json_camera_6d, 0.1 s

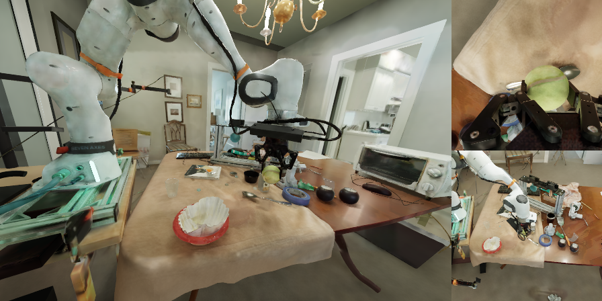R 161 82 499, -5 95 30, -84 -20 50, 59. Camera 323, 6 -97 -24
{"arm": {"position": [0.161, 0.082, 0.499], "rotation": [-0.540, 0.231, -0.809, -0.840, -0.200, 0.504], "gripper": 0.059}}

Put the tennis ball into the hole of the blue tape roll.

{"arm": {"position": [0.246, 0.095, 0.550], "rotation": [-0.631, 0.268, -0.729, -0.776, -0.219, 0.591], "gripper": 0.019}}
